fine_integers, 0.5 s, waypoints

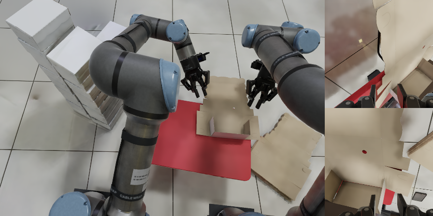R 469 -331 81, -68 21 -70, -5 -97 -24, 35. L 524 -122 30, -71 -45 -54, 0 -76 64, 35. Camera 25 16 886, 43 3 -90, 11 -99 2
46934,-33081,8107,-26903,-622,10671,3541,52394,-12190,3023,22805,-3448,-9542,3500

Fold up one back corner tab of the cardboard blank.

50894,-36819,3651,-24281,-535,2006,3484,52380,-12207,3015,22797,-3453,-9552,3484
